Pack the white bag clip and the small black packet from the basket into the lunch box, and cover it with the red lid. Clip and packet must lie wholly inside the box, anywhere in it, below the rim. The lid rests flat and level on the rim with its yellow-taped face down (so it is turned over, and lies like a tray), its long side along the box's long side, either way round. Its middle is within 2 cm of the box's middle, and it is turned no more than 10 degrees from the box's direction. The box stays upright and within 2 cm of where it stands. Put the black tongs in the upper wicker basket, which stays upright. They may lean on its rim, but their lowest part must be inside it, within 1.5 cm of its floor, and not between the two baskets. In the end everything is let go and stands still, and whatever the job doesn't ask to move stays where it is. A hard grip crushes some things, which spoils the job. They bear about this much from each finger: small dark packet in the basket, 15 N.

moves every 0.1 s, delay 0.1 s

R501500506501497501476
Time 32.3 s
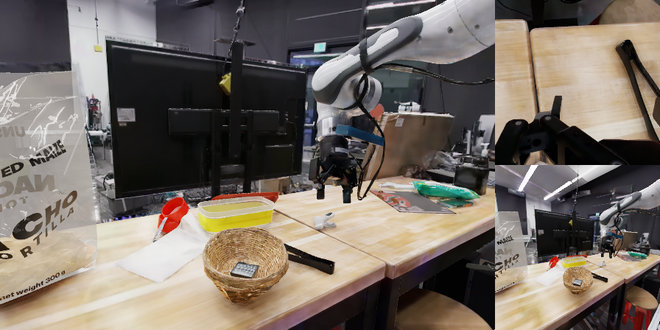C509 R557550423498592460412479457088e616453351

R502501512503494501476
R505502524506487502478
R507502536508482503488
R508502545510478504500
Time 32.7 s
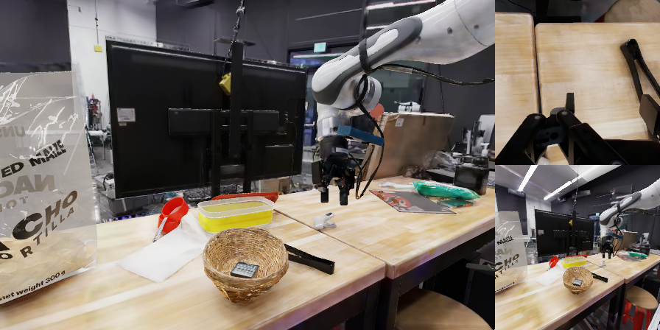C509 R558550426500593463417479449064e615453352

R509502550510476505500
R509503553511475505500
R509503553511475504500
R509502553511475504500
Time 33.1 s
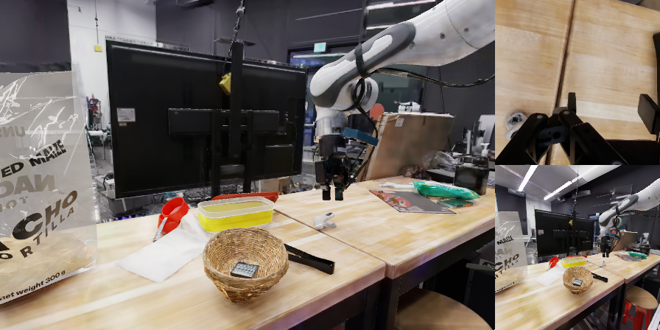C509 R561551439502596473432482429064e613454355

R509502553511474504500
R510503553511474505500
R510503553512474505500
R510508549511475504500
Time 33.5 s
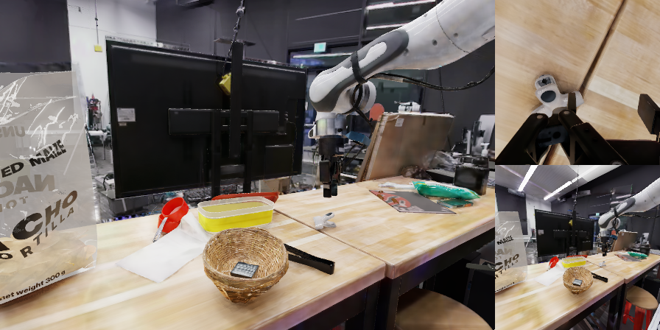C509 R563552453503599485453488413064e612454358

R509511544511476504500
R507510534508481502500
R505513526507485502500
R505514519506488501500
